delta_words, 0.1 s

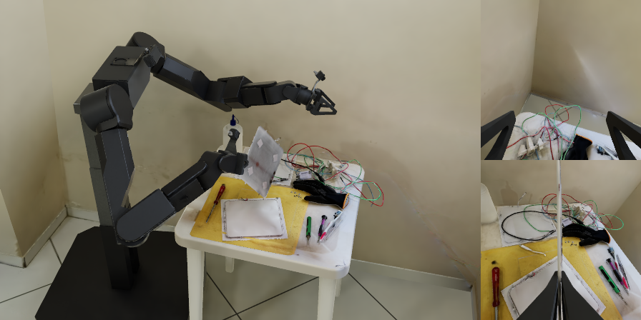R 16 1002 1447, 57 49 66, 81 -18 -56, 3. L 329 929 1688, 92 33 -19, -10 -26 -96, 99. Camera 1232, 0 56 83, 100 0 0

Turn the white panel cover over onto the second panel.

R right 14 up 6 away 20 tipnear 4 ccw 6 tipright 6 close 3 L tipaway 0
